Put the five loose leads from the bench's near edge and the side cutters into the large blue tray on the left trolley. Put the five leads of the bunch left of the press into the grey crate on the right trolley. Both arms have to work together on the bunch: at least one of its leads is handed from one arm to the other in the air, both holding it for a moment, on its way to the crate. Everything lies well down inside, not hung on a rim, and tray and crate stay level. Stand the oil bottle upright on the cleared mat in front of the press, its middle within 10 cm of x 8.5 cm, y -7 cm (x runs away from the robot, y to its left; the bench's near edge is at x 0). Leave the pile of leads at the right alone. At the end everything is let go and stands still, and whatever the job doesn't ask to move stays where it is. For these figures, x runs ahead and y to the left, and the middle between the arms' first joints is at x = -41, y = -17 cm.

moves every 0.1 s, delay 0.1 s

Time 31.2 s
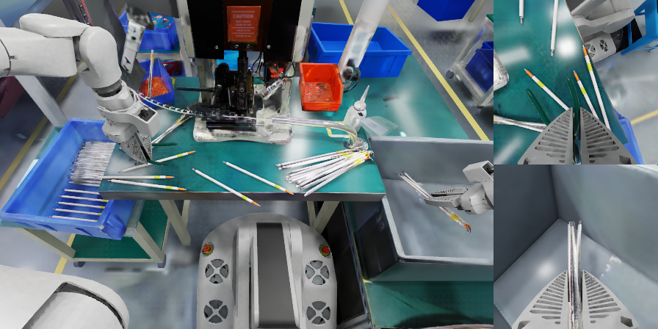C554 R648700358471586542582500557022e638618247 L428654366500600501457501410010e415529290

R502532504 L462498502503492501491e479513485
R501532504 L462498502503492501491e477516485
R500532504 L462501500502491500491
R500532503 L462501500502491500491
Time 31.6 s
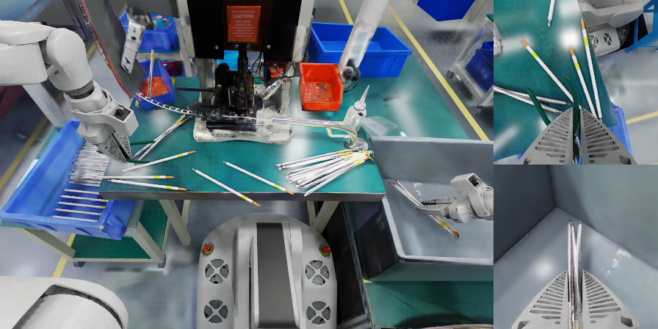C554 R648716358470586542582501557022e634625250 L412654366499600504468504405010e407534284

R500532503 L461499501502491500491
R500518504 L462499501502492500491e485515489
R500504504 L462499500502492501491e485516489
L463504497502492500491
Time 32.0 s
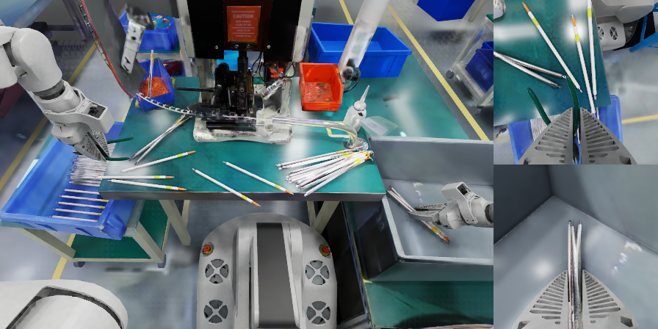C554 R648725359470585543583501556022e630630253 L398653366499600507478506403010e403537281

L462502498502492500491
L462500500502492501491
L461500499502492501491
L461503498501492501491
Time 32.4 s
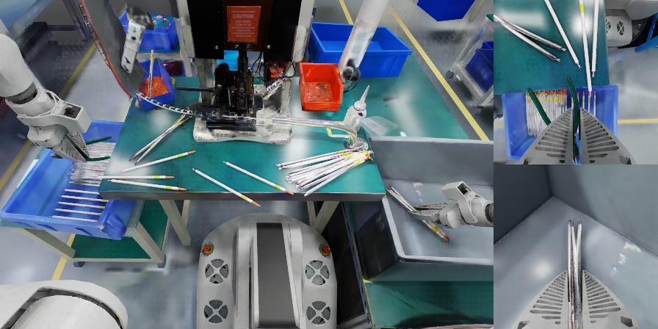C554 R648725359470585543583500556022e630630253 L383654366498600509490509401010e400542278

L461505498501492501491
L465511499502493501491e496513502
L467516499503493501491e495515502
L470526496502494501491
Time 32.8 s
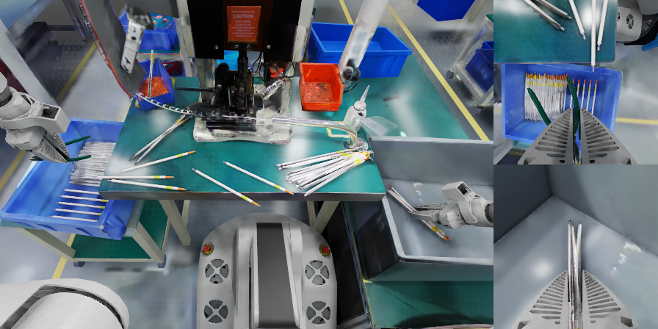C554 R648725359470585543583500556022e630630253 L368656366496599512500512401010e399545279

L474529497501495501491
L481533497501497501491
L487536497501498501491
L492538497501499501491
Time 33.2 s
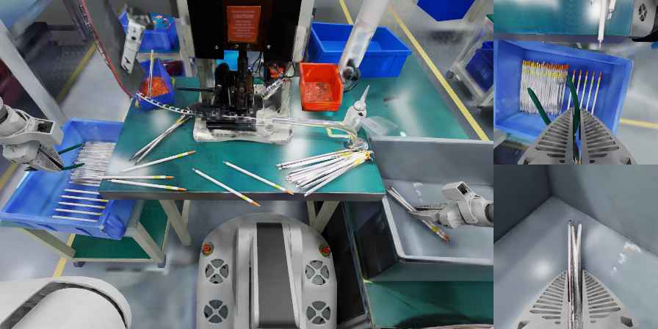C554 R648725359470585543583500556022e630630253 L360667366494599515506515401010e398551281

L494539496e495519502
L495539496501500501491e495520502
L493544490
L494541494500499502491
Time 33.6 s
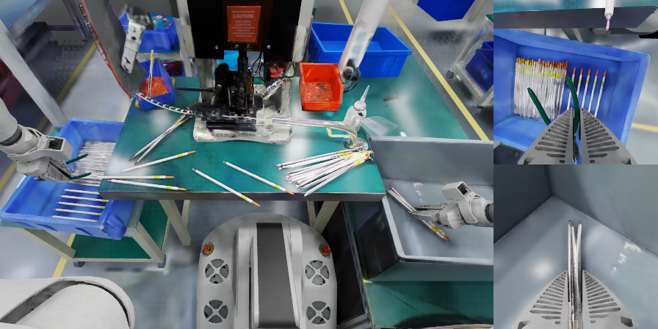C554 R648725359470585543583500556022e630630253 L358681366494598517506518402010e397558283

L496538498501500502491
L496538497501500501491
L496538497501499501491
L496539496
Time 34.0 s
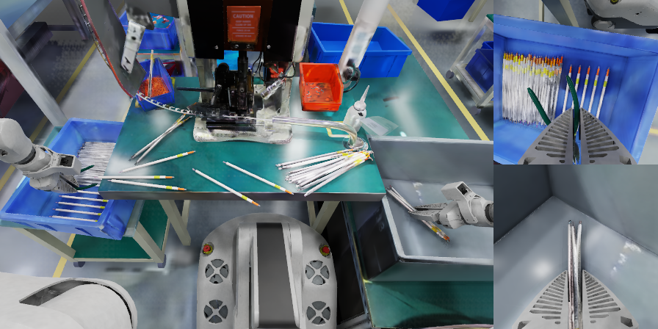C554 R648725359470585543583500556022e630630253 L357696366493598520506520402010e397564287

L496539495501500502491
L497526495e502514507
L498522495
L497522500
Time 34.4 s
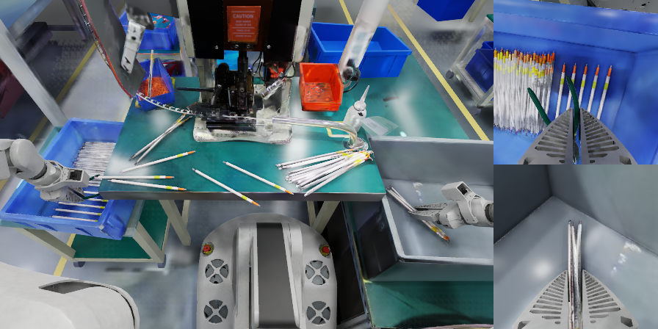C554 R648725359470585543583500556022e630630253 L356707365492597521506522403010e399569291

L497524498
L498516497500500501491
L499513497
L498512499
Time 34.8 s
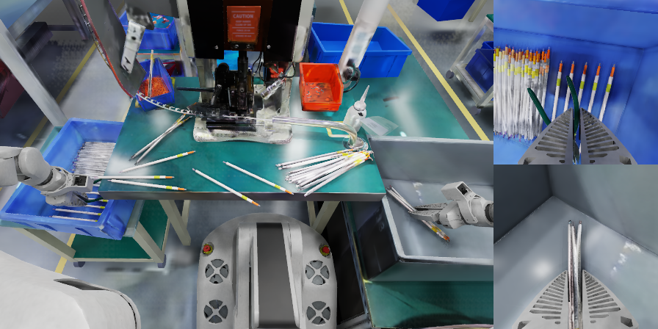C554 R648725359470585543583500556022e630630253 L356715365491597522506522403010e401575295

L497512499
L499510499
L499508499501501501491
L499507500
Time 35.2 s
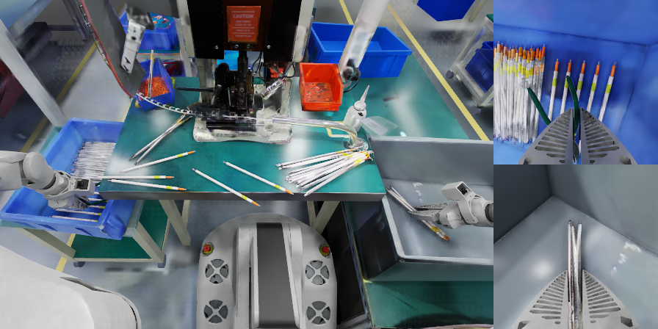C554 R648725359470585543583500556022e630630253 L355718365490597522507523403010e402578297

L499507499
L498506499
L498505501
L499504501
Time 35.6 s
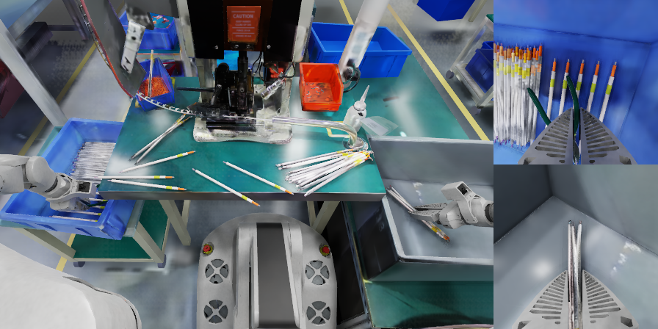C554 R648725359470585543583500556022e630630253 L355721365490597523506523403010e402579297

L500503501
hold
hold
hold
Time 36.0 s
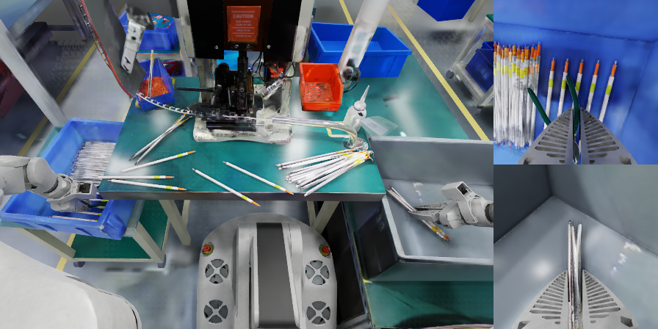C554 R648725359470585543583500556022e630630253 L355722365490597523506523403010e403580297

hold
hold
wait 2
R500500500500501500518 L500500500500500500525
R500500500500501500518 L500500500500500500525
